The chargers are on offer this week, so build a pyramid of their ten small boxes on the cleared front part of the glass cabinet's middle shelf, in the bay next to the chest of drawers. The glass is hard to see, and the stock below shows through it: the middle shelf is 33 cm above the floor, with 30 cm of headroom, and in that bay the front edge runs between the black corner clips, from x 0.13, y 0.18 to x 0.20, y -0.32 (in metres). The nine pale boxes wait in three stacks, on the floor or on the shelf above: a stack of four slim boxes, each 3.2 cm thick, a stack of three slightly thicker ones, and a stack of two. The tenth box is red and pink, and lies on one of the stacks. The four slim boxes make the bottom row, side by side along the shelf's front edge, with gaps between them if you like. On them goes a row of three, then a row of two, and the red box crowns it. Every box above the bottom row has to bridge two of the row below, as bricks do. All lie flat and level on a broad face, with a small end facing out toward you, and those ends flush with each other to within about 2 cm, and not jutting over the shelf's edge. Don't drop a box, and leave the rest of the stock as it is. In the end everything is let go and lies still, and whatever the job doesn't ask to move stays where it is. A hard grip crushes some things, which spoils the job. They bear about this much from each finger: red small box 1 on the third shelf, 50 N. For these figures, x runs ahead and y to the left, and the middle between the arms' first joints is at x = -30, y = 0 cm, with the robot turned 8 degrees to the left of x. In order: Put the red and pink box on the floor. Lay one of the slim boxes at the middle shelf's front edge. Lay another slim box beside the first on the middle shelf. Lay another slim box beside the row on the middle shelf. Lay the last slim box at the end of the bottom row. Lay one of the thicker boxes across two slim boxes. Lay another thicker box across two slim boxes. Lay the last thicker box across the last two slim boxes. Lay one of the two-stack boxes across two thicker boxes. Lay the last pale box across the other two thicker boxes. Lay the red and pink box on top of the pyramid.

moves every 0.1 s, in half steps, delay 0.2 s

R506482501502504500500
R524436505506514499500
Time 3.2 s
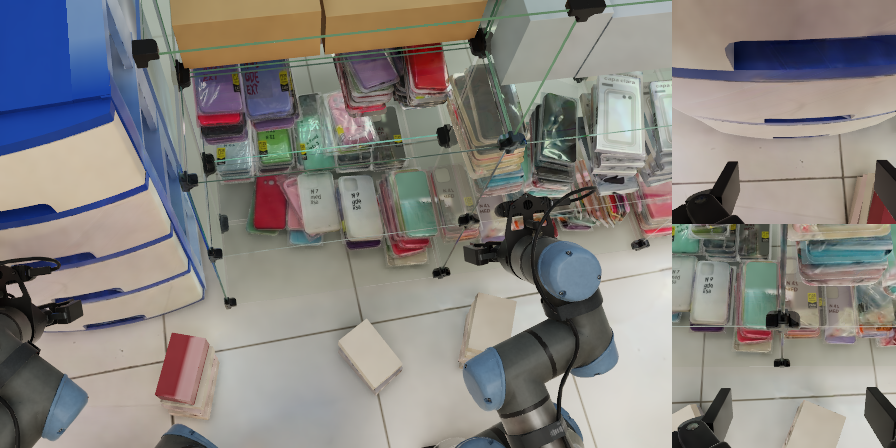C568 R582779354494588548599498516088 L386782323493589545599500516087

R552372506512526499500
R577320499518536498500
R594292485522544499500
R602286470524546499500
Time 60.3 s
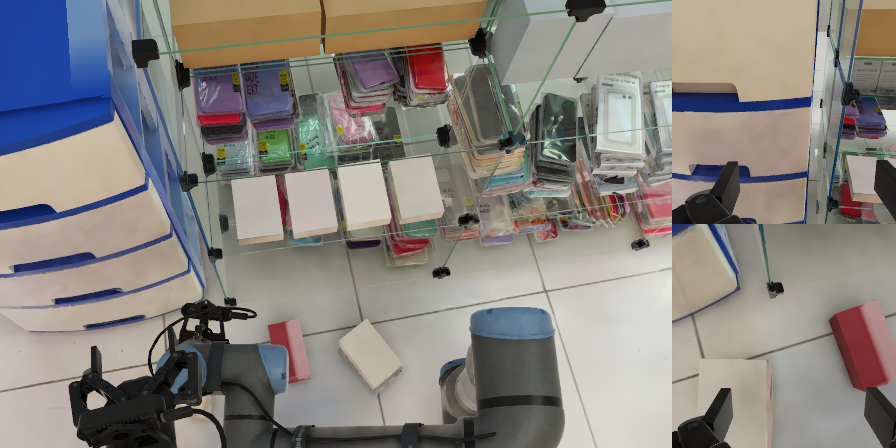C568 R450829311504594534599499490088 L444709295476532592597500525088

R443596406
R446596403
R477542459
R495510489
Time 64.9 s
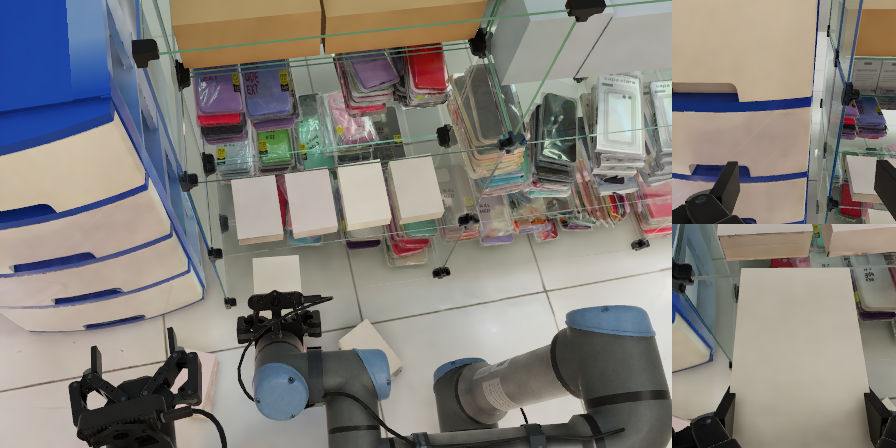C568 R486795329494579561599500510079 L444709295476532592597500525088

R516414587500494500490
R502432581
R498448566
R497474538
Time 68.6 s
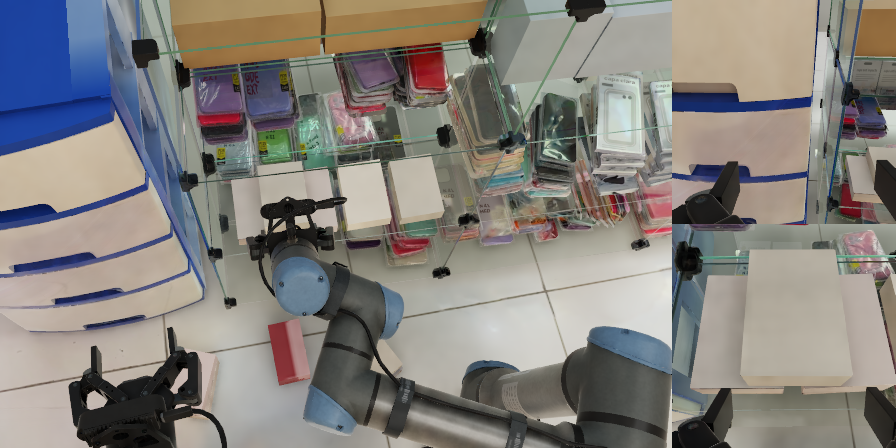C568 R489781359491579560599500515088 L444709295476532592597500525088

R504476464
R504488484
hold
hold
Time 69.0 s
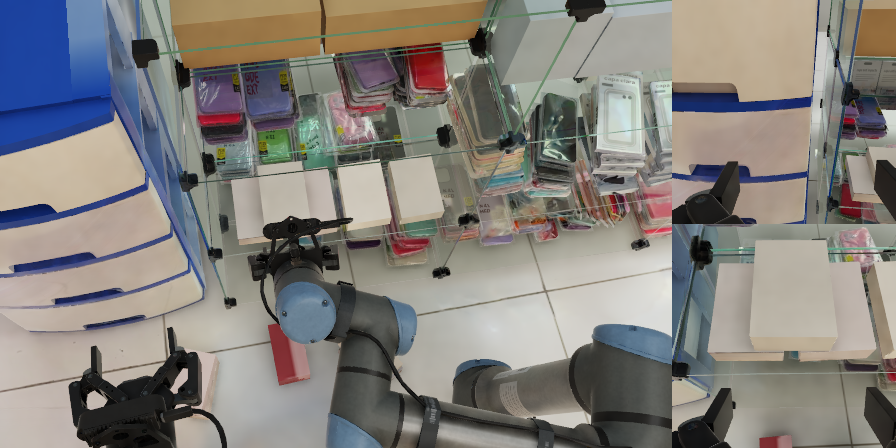C568 R490775349491579560599500515088 L444709295476532592597500525088

R487510494
R450538480494502501500
R397580453487506504500
R354624424479510505500
R326658394475514505500
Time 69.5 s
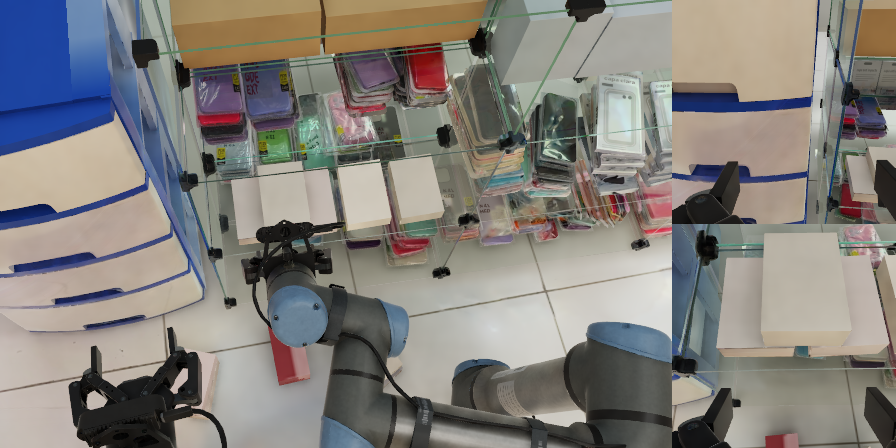C568 R485779347491580559599501514088 L444709295476532592597500525088

R321690367473518503500
R328714344474522501500
R396642393484516500500
R415646389484516498500
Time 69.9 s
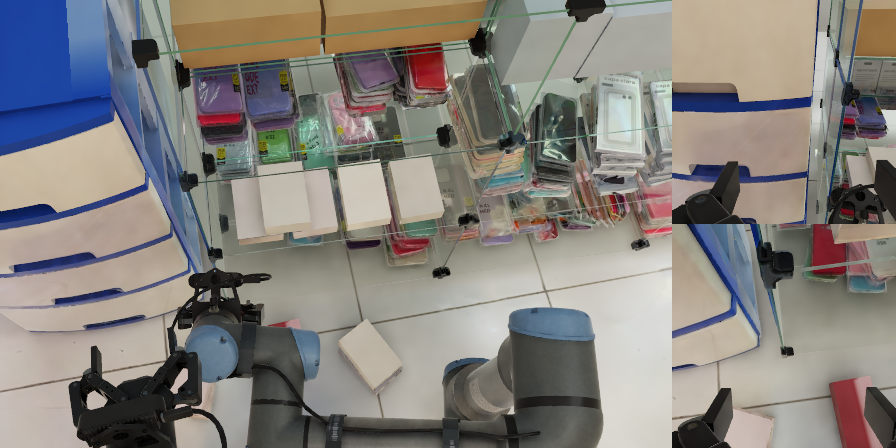C568 R454808327493588547600505504088 L444709295476532592597500525088

R421662373484518498500
R412716334483524494500
R443688354487522492500
R468646387491518493500
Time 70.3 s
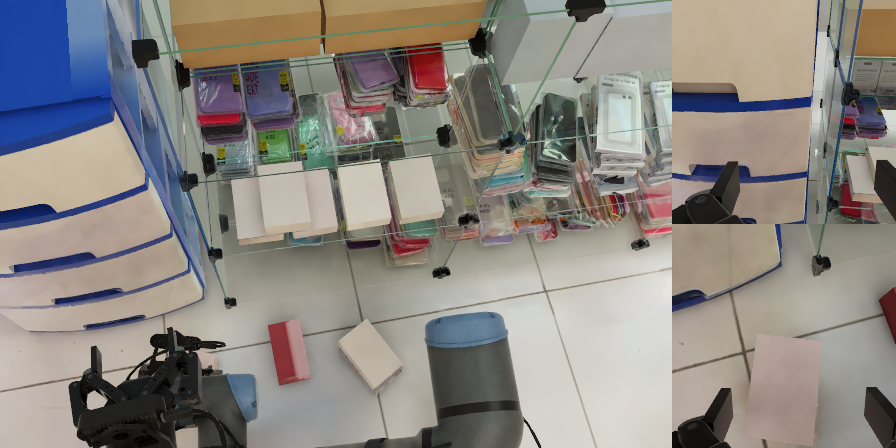C568 R436839304499593537600504492088 L444709295476532592597500525088

R483592427494510497500
R492540469
R499510492
hold
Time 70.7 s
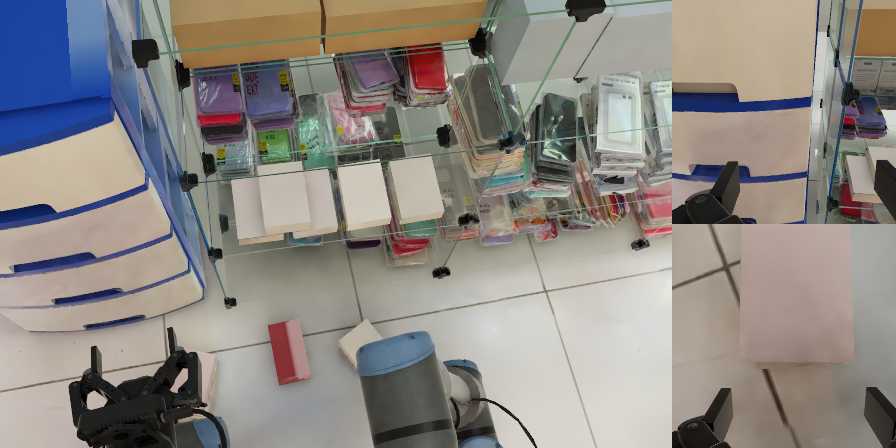C568 R430863285506595532598500482088 L444709295476532592597500525088

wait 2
R502512502
R501524504502500498500
R503530510504500499500
R502528516506500499500
R505520521510500497500
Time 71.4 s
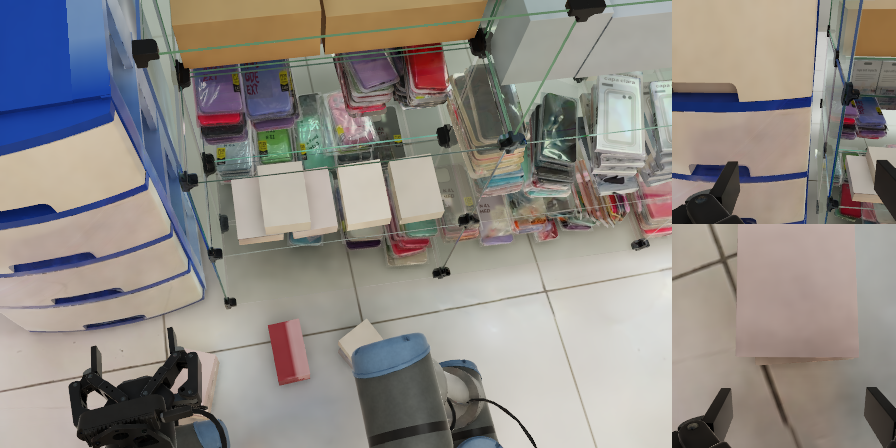C568 R430866285506594532598500482088 L444709295476532592597500525088

R505516527512502497500
R508508531514502498500
R506504531514500498500
R508500533515500496500
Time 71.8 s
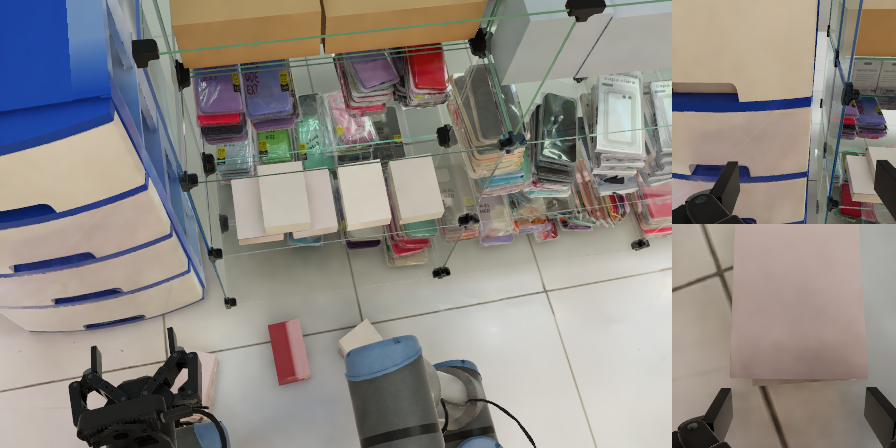C568 R431870289507592538598500481088 L444709295476532592597500525088

R506500531515500496500
R504500531514500498500
R504500531514500498500
R506502529512500497500
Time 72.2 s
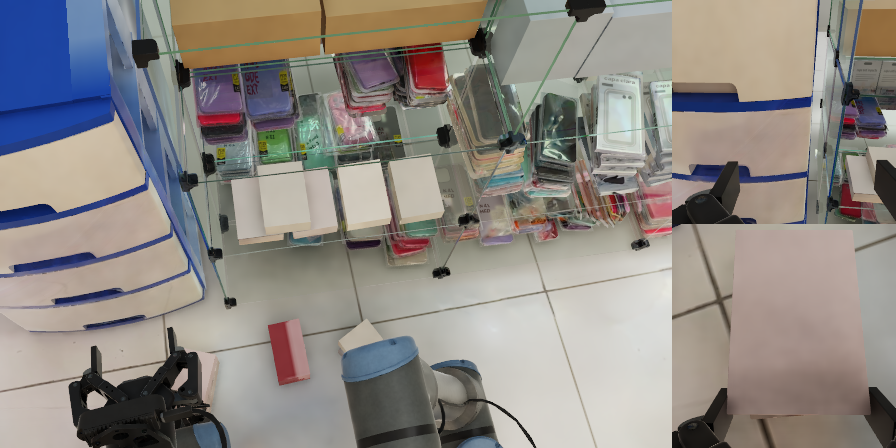C568 R432870294509588546598500481088 L444709295476532592597500525088

R505502525510500497500
R504500519506500499482
R504500513504500499482
R503498506500500500482
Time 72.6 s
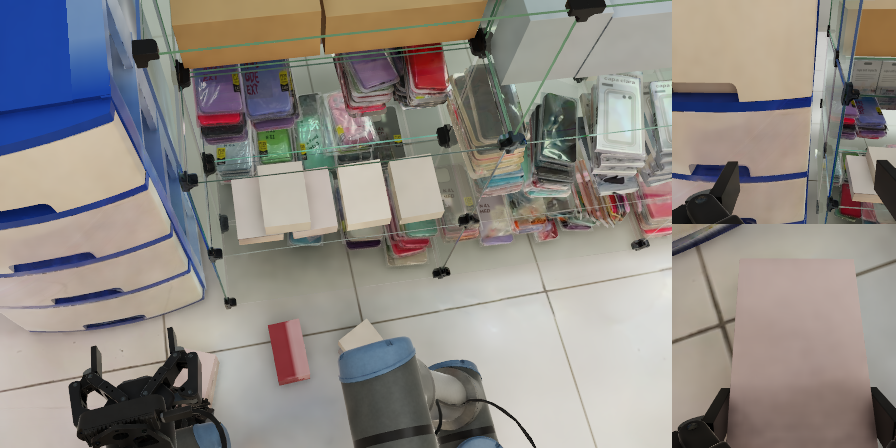C568 R433870299510584553598500482087 L444709295476532592597500525088

R503496504500500500491
R510484503500500500491
R516472504500500500491
R533454510
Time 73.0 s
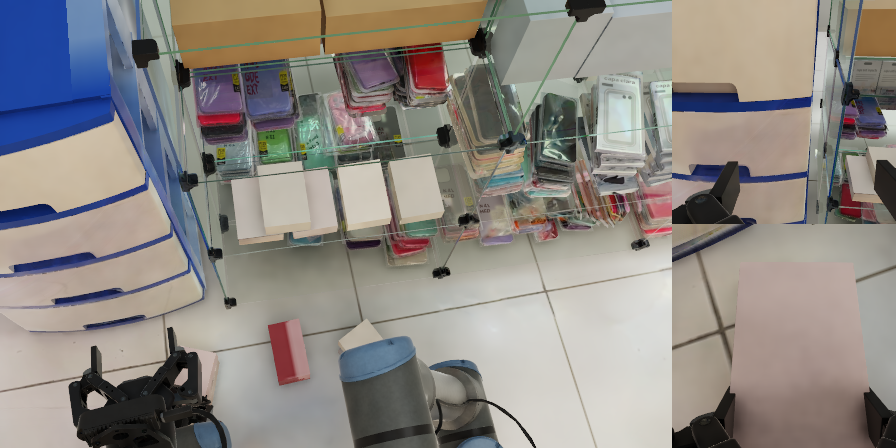C568 R433869300510584553598500482079 L444709295476532592597500525088

R547442514
R571426525500496500490
R585416529500492500490
R597412534502488500490
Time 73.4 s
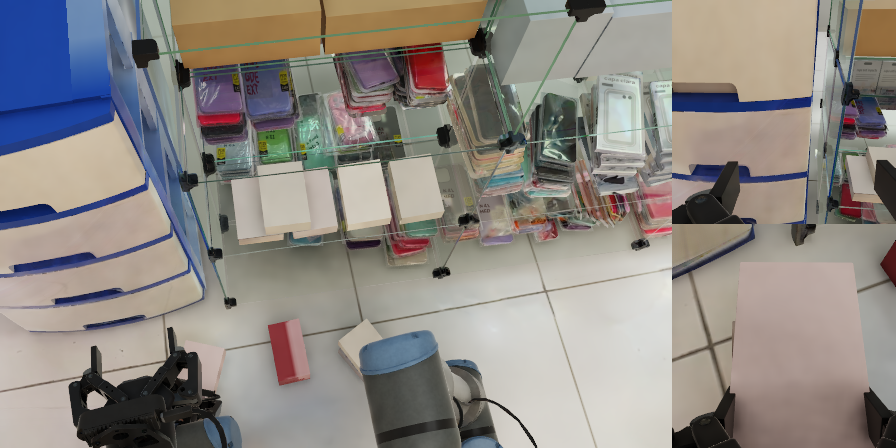C568 R440861302510584553598500482079 L444709295476532592597500525088

R597414534502488500490
R598416536502490500490
R598414536500490500490
R598414536500490500490
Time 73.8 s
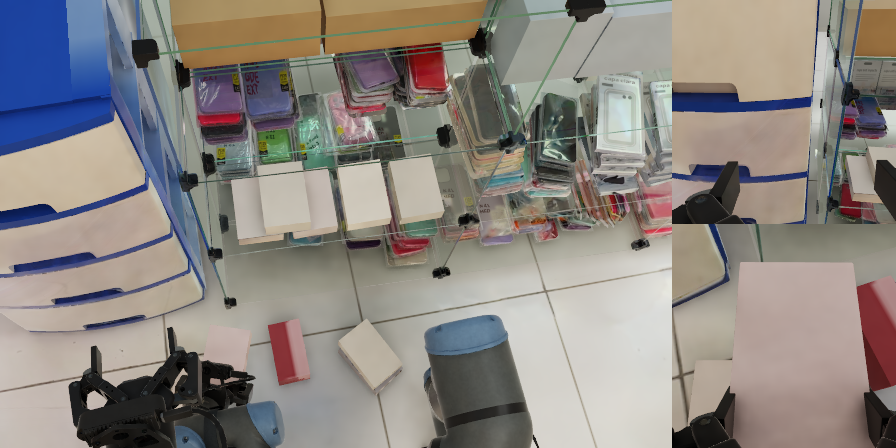C568 R457846307506584554599500489079 L444709295476532592597500525088

R596416538500488500490
R596416538500488500490
R596416538502488500490
R596414540502488500490
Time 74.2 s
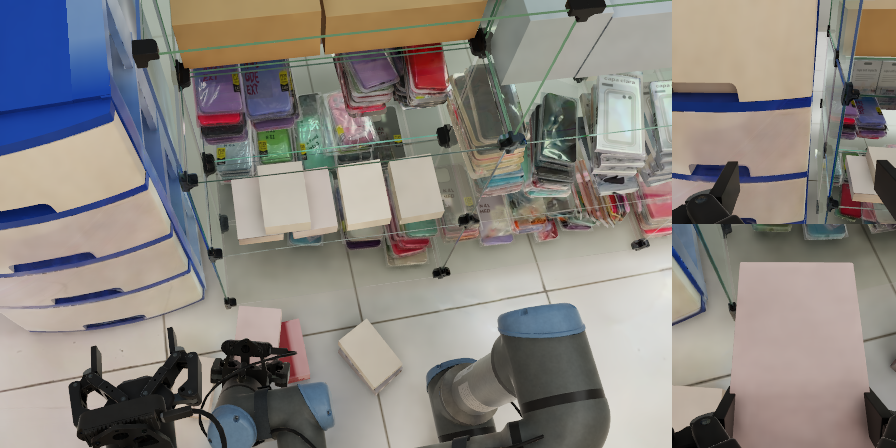C568 R474830314503584555600500495079 L444709295476532592597500525088

R594414540502490500490
R592412542500490500490
R590410541500490500490
R585406545500488502490
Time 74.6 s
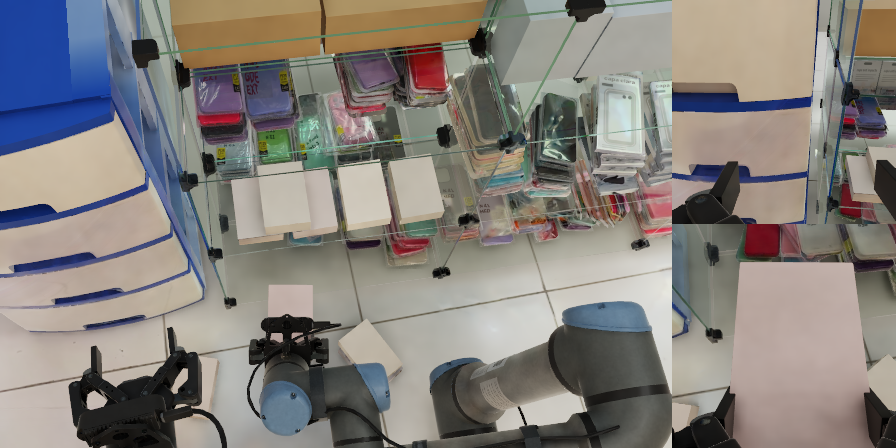C568 R492815321499583555600500503079 L444709295476532592597500525088

R583404547500488500490
R576402552500488500490
R570400555500488500490
R556398565502492502490
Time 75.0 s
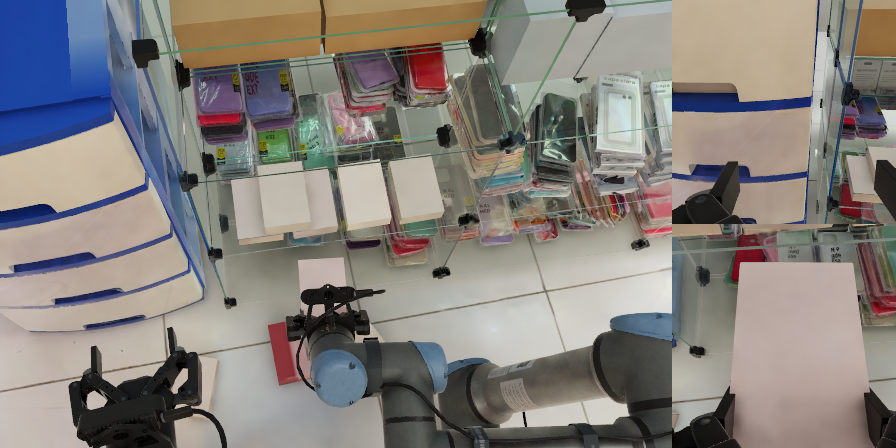C568 R507798329495583555599500510079 L444709295476532592597500525088

R544398572502494500490
R521418571
R506442563
R500472536
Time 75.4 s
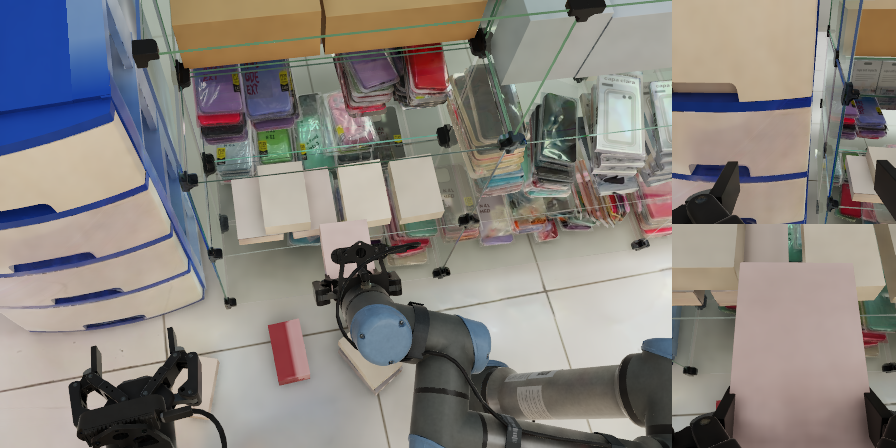C568 R517780341492583555599500515079 L444709295476532592597500525088

R500488514
hold
hold
hold
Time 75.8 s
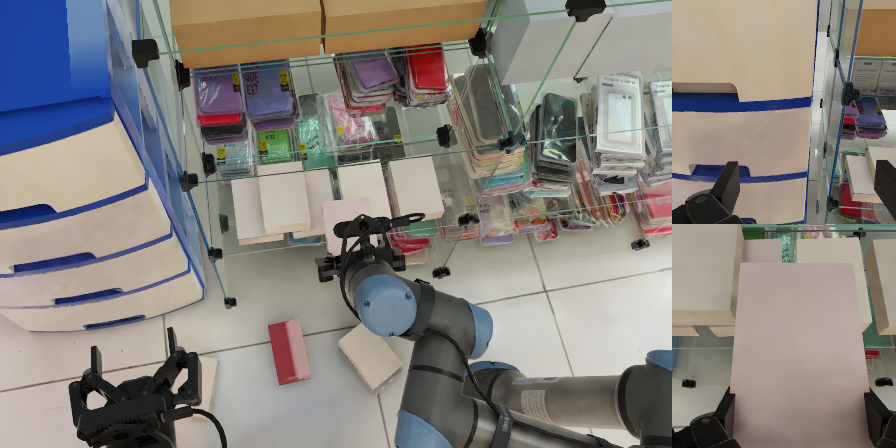C568 R517774347492583555599499515079 L444709295476532592597500525088

R499504510
R498508520
R497514528
R497514528
R497516528
R497514528
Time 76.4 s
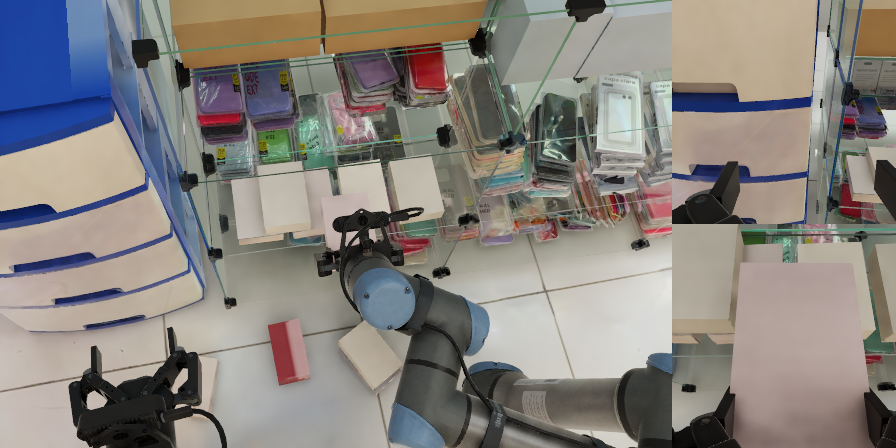C568 R517776350491583555599500516079 L444709295476532592597500525088

R497516528
R497514528
R497514528
R497514528
